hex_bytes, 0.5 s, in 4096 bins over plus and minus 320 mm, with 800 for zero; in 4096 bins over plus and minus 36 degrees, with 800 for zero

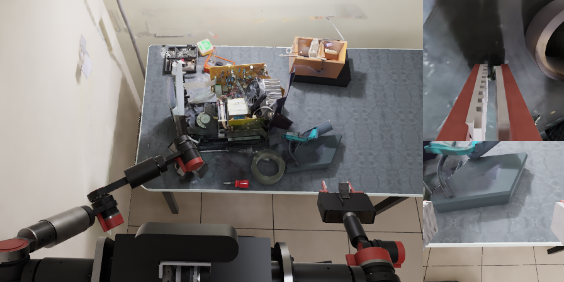R 376 1182 339, 4 65 76, 100 -2 -4, 70. L -87 1364 462, 4 100 6, -76 -1 65, 4. Camera 1383, -1 92 38, 100 1 0

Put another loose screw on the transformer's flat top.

80080080080080080000071B75663C84A5F67E4FE9
